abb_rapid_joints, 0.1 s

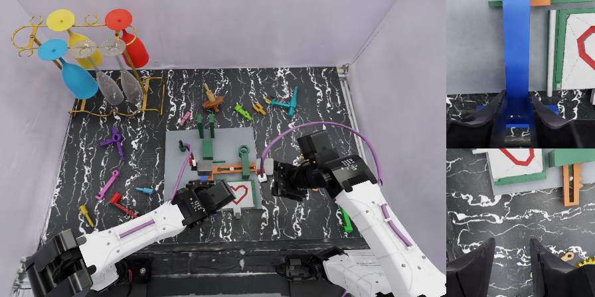R joints 17 74 64 -65 -29 -63, 218 -179 162, 6 52 -85, 99 -11 0, 38. L joints -60 96 62 -42 -22 -56, 195 46 64, 44 0 -90, 0 -100 0, 22. Camera 73 -3 839, 37 -2 -93, -2 -100 1
T_ROB_R: MoveAbsJ [17.0,74.5,63.8,-65.0,-29.5,-62.5], vmax, fine, tool0;
T_ROB_R: g_MoveTo 38.4;
T_ROB_L: MoveAbsJ [-59.8,95.6,61.7,-42.2,-22.2,-56.4], vmax, fine, tool0;
T_ROB_L: g_MoveTo 22.1;

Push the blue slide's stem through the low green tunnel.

T_ROB_R: MoveAbsJ [16.9,74.3,64.1,-65.6,-29.7,-62.8], vmax, fine, tool0;
T_ROB_R: g_MoveTo 39.1;
T_ROB_L: MoveAbsJ [-59.8,99.6,67.6,-43.7,-25.5,-59.0], vmax, fine, tool0;
T_ROB_L: g_MoveTo 0.0;
